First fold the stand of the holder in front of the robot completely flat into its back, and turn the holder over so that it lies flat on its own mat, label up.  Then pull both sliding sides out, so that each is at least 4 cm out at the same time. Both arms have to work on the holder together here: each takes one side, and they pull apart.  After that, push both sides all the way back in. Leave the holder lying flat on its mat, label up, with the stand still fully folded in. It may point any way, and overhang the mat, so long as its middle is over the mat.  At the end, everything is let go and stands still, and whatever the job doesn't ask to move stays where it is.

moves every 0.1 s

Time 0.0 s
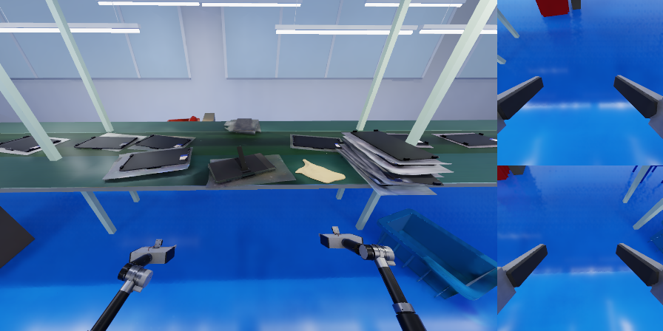C532 R604697392502569573600498499082e609657248 L394704380498567574600501501082e389659236 E500532

R497493500500500500460 L504491501500499500478 B500500501
R493485500500499500460 L508484501500499500478
R489474501501499500478 L517469504500498500494
R485467501501500500488 L521459505500496500500
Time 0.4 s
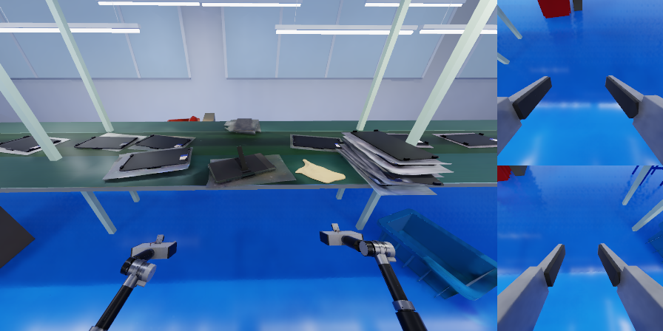C532 R601690392502569573600497499037e607657250 L398694381496568574600501504062e394660239 E500532

R480457502 L528448507501496500500
R478449502 L531441507501496500500
R476444502501498501500 L532438508501496500500
R476444502 L532437509502496500500e518493537
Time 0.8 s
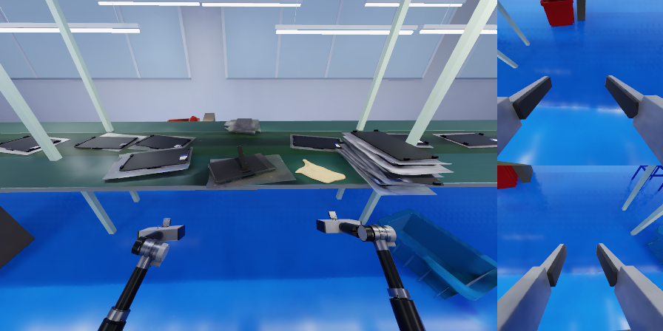C532 R593669392502569572600498500035e603656258 L411668384491567574599501511062e408658250 E500532

R476443503 L533437510502495499500e511491542
R475443503 L533436510502496500500
R475443503 L532436510501496500500
R476442503502498500500 L533436510501496500500e515477554
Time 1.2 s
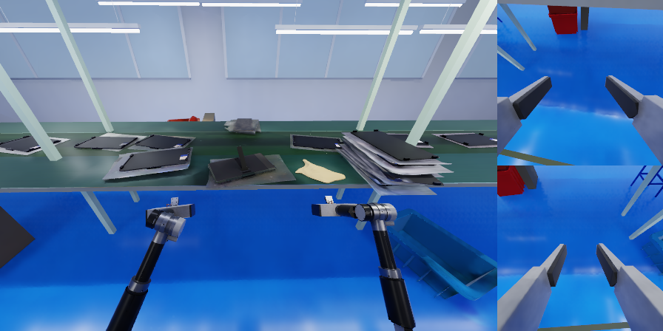C532 R583646393501569573600498500035e596651271 L424641387486565574598500519062e417652268 E500532

R476443503 L534436511502496500500e508472557
R476443503 L534435512502496501500
R471444501 L538442518502495500500
R468447499501498501500 L542448524502494500500e520456551
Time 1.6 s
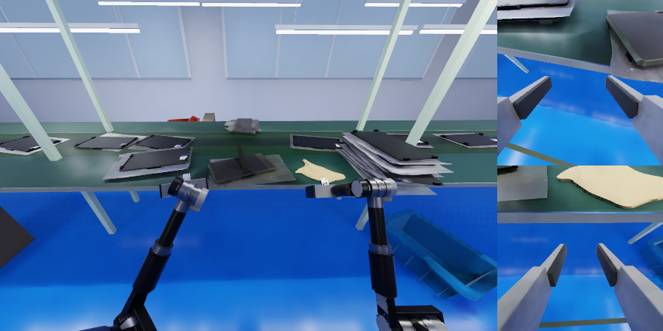C532 R572623393500568573600498501035e588643286 L439616393480564574596499527062e426637290 E500532

R463453497502498501500 L544456529501494501500e514451551
R459459495 L543460535502494501500
R455465492501498501500 L545465536501493501500
R453470491501497501500 L547467536501493501500e513437541
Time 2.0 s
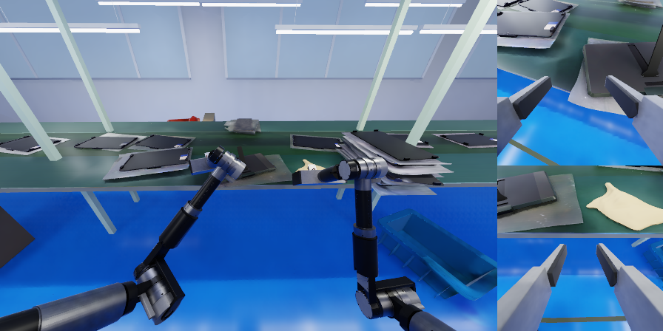C532 R555607391498567574600500503035e578634296 L459601408472563573593499537062e434615307 E500532

R460478492 L540470532502494501500e501436540
R466482493e489487511 L532471528502495501500
R476487494e498490510 L522479520501497501500
R485491496501498500500 L514485513501498501500e500462514
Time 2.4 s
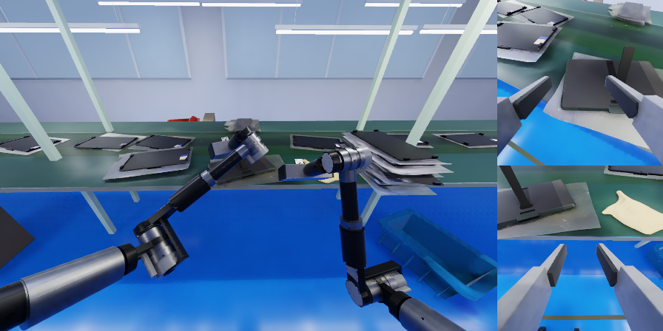C532 R542600388497567574600500504035e572628300 L472591418468561572590498543062e436593319 E500532

R493496498 L507492506e498478508
R498499499 L500496502
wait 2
B502496500
B504492500
B507487500
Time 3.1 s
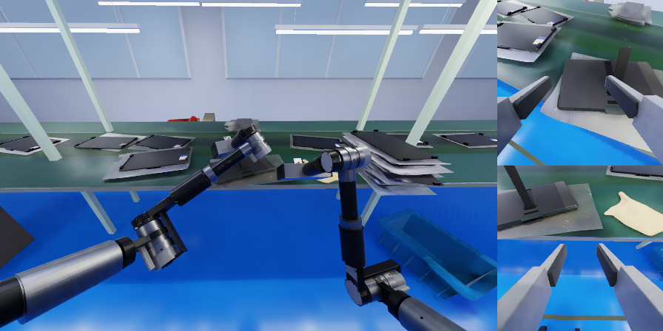C532 R542600389496567574600500505035e573628301 L474590419467561572590498543062e436589321 E500532

B508484500
B509483500
B509482500
B509483500
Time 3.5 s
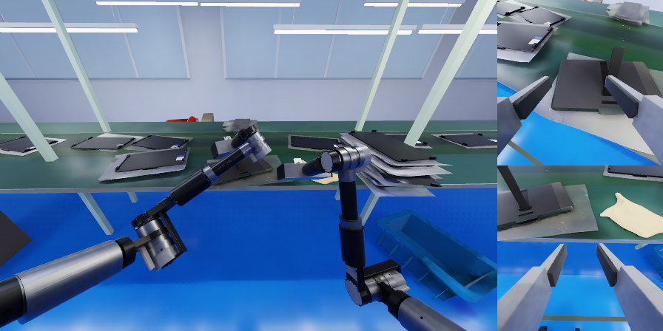C532 R547601386496567574600500505035e578629299 L479591417466561571590499544062e441590318 E500532

B510483500
B510483500
B510483500
B509482500
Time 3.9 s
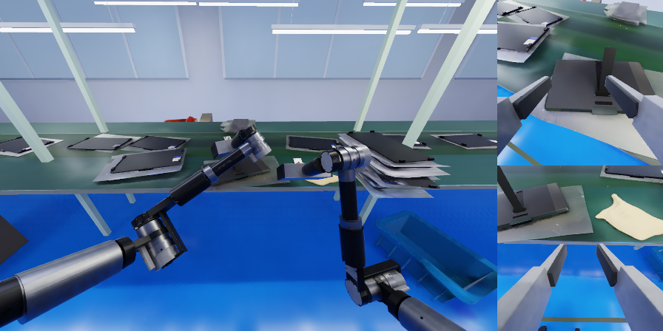C532 R544599387496567574600500505035e574627299 L475590418467561572590499543062e437588320 E500532

B509482500
B509482500
B509483500
B509483500
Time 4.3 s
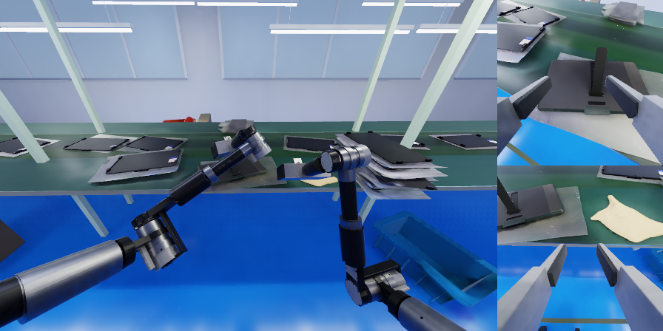C532 R545600389496567574600500505035e576628302 L476590420466561571590499544062e439589321 E500532

B509483500
B509483500
B509483500
B510483500
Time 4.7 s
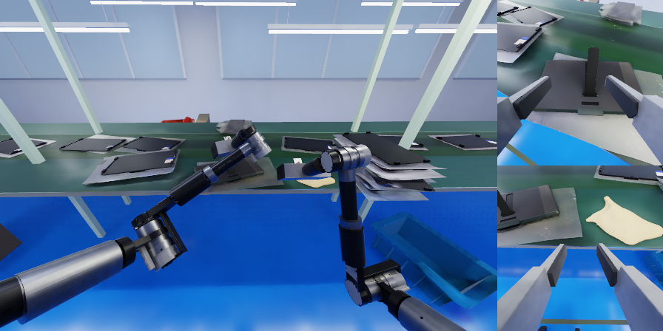C532 R543599389496567574600500505035e574627301 L474590419466561572590499544062e437588321 E500532

B510483500
B510482500
B509482500
B509482500
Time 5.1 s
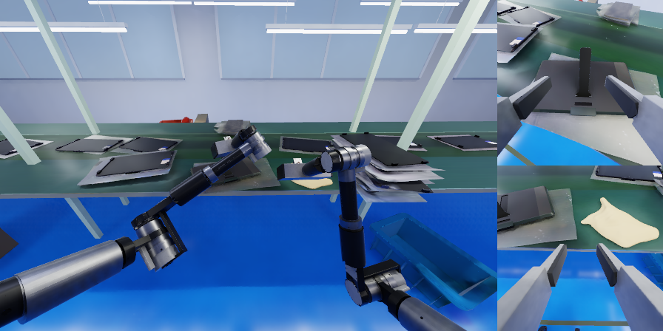C532 R542597385495567574600500506035e574625297 L473588415466561571590499544062e437586316 E500532

B507487500
B505491500
B503495500
hold
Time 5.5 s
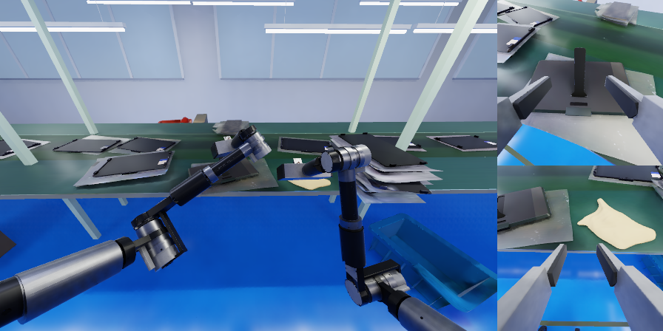C531 R545598390495567574600500506035e576626302 L476589420466561571590499544062e439587321 E500532

hold
hold
L496507508499501501490
L492513516499501501490
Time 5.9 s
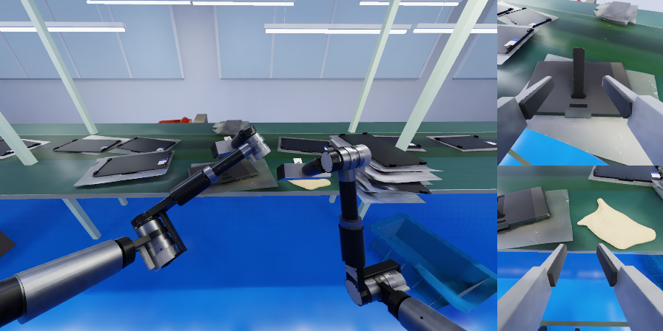C531 R545598390495567574600500506035e576626302 L475590422466561571590500543054e438587322 E500532

L486522526500501500500
L482529534500503500500e477498509
L482528530e479494509
L484521526
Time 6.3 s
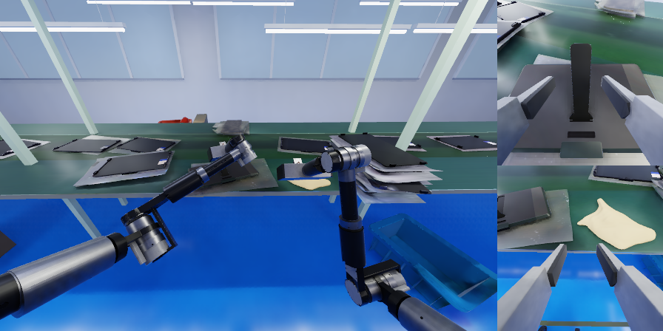C531 R545598390495567574600500506035e576626302 L468602435468561572591500541053e431587324 E500532

L489516519
L493512514
L496507508
L498501502e496496502
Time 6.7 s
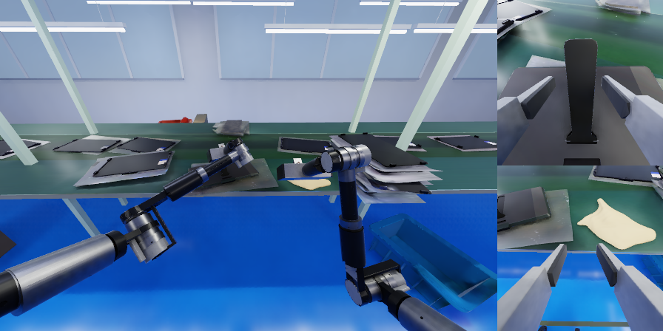C531 R545598390495567574600500506035e576626302 L466606440467562572591500541053e431585324 E500532

Le496497502
hold
hold
hold
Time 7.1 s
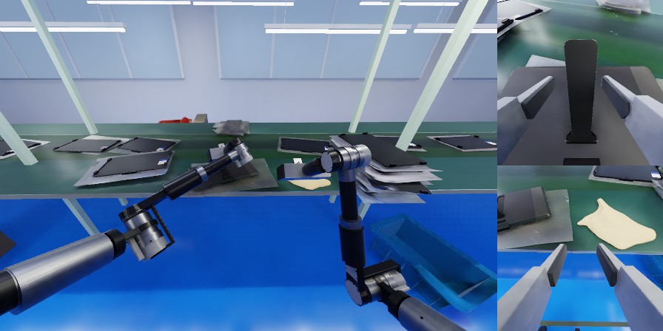C531 R545598390495567574600500506035e576626302 L466606440467562572591500541053e430585325 E500532

L501500500500500500460
L501500500500500500460
L500500500500500500474
L500500500500500500474
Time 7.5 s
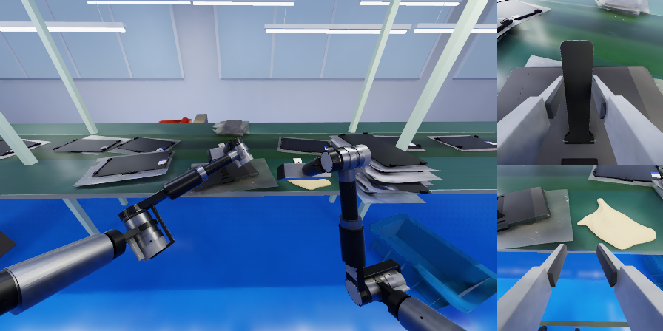C531 R545598390495567574600500506035e576626302 L466606440468561572591500541027e430584325 E500532

L500500500500500500474
L499491502
L498481504
L497475506500501499490
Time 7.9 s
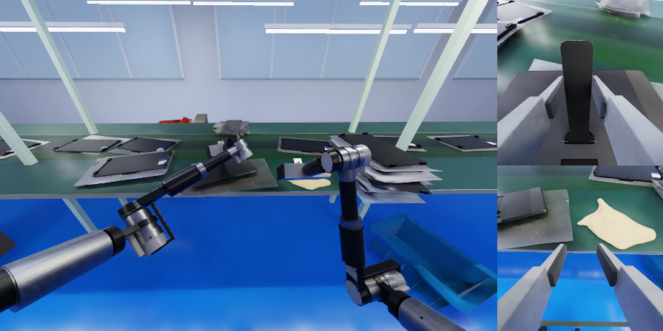C531 R545598390495567574600500506035e576626302 L465601441468562571592500540027e430581326 E500532

L497473506
L501470498500503500490
L506468489500505500490e490492504
L513482473500511500490
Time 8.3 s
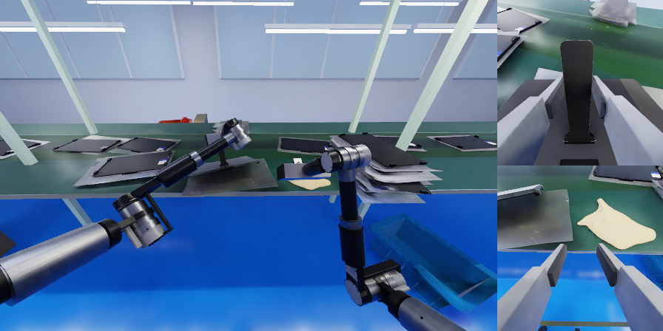C531 R545598390495567574600500506035e576626302 L467589438474562574594499534027e427579327 E500532

L518494459501518500490
L519501457500519499490
L516506460500516500490
L510514476500509500490
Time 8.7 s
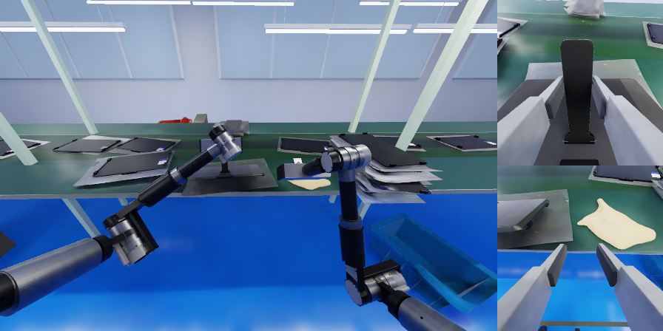C531 R545598390495567574600500506035e576626302 L476591420494562578600499509027e416593325 E500532

L504524491500504500490
L501525495
L499522496
L500520496499500500490
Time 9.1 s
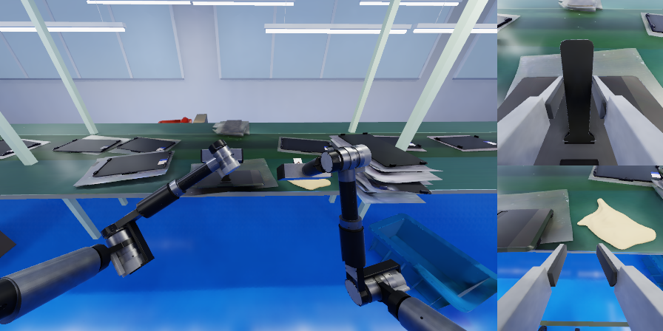C531 R545598390495567574600500506035e576626302 L475600419494562578600500508027e414600323 E500532

L501519495
L501517496
L500516496499500500490
L500509497499500500514
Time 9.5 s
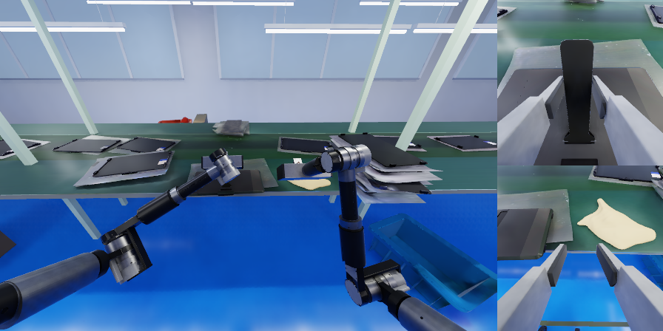C531 R545598390495567574600500506035e576626302 L475605417494563577600500508031e413603321 E500532

L500502499499500500514
L500500500500500500506
hold
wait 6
L500495496
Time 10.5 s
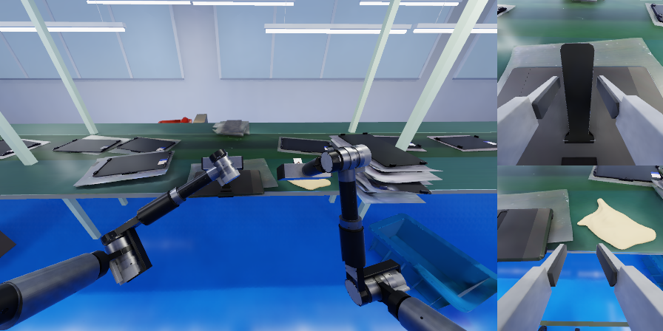C531 R545598390495567574600500506035e576626302 L475606417494563577600500508042e413603321 E500532

L501490493
L501488493
L501489493
L501494496500500500471
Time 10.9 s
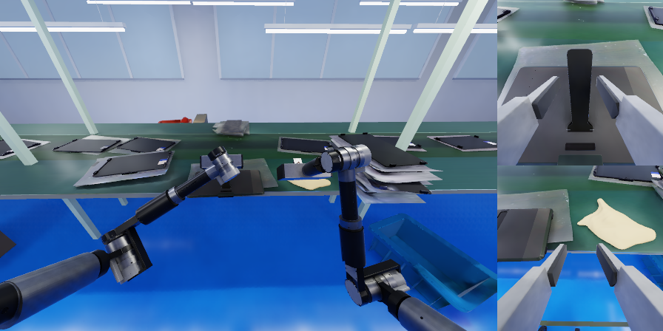C531 R545598390495567574600500506035e576626302 L475602414494563577600500508031e413603321 E500532

L500499499500500500471
L500500500500500500492
hold
hold
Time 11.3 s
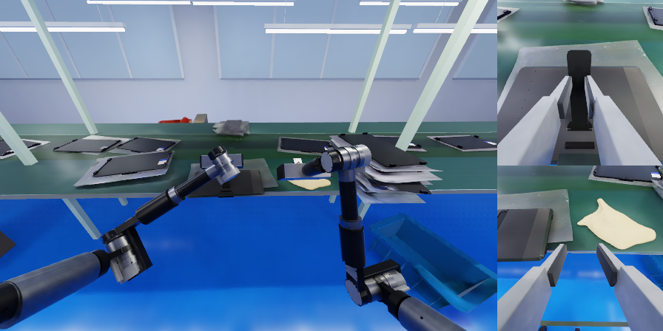C531 R545598390495567574600500506035e576626302 L475602414494563577600500508014e414602322 E500532

hold
L499505508499500500486
L499511515498501499486
L498518519492500499500
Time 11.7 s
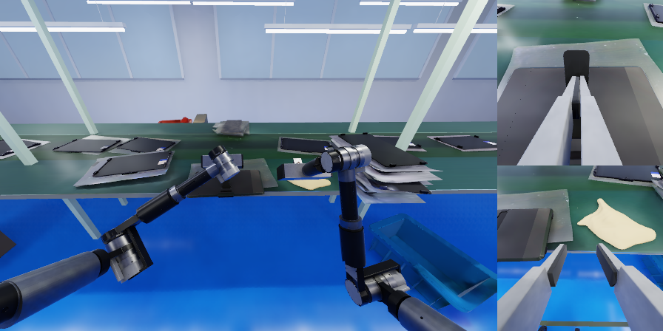C531 R545598390495567574600500506035e576626302 L475607419495568573600499507000e415600322 E500532

L498523521486499500500
L498524519485500499500
L499524516486500499500
L499520512488499499500
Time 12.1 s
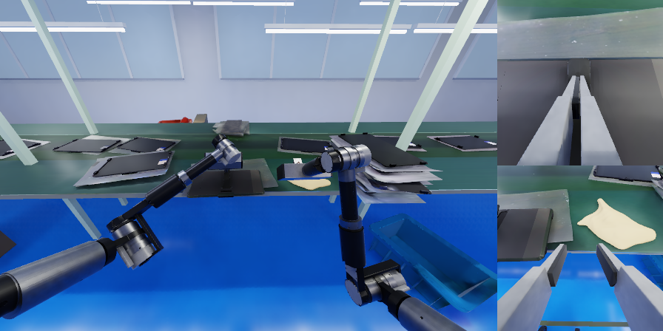C531 R545598390495567574600500506035e576626302 L475616425495581559600500508000e420593325 E500532

L499513509490499499500e508474507
L500507505494500500500e501483505
L498503503
L500504501
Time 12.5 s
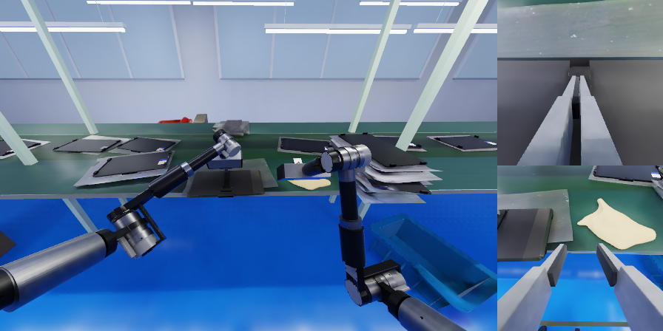C531 R545598390495567574600500506035e576626302 L474619428496585553600500508000e421587326 E500532

L500504500
L500504500
L500504500
L500503499e494500501
